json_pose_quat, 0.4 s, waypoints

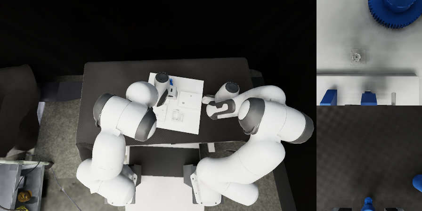R 440 -346 31, 0 0 -100, -18 -98 0, 28. L 491 11 41, 0 0 -100, -17 -98 0, 12. Camera 48 29 1173, 32 0 -95, 0 -100 0
{"right": {"position": [0.440, -0.346, 0.031], "rotation": [0.000, -0.996, 0.090, -0.001], "gripper": 0.028}, "left": {"position": [0.491, 0.011, 0.041], "rotation": [0.002, 0.996, -0.087, -0.002], "gripper": 0.012}}

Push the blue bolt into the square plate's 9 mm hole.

{"right": {"position": [0.440, -0.346, 0.032]}, "left": {"position": [0.491, 0.011, 0.034], "rotation": [0.002, 0.997, -0.081, -0.002], "gripper": 0.000}}
